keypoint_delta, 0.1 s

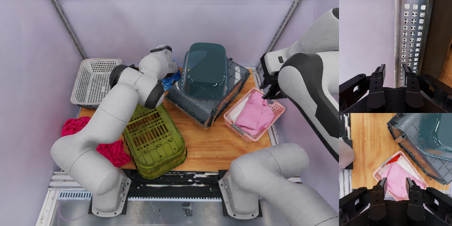R 346 549 412, -5 98 17, -6 -17 98, 34. L -294 843 757, -98 -1 -20, -1 100 0, 31. Camera 953, -1 86 50, 100 1 0

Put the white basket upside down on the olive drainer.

R500500500500499504500501495 L491501500501508498499499499
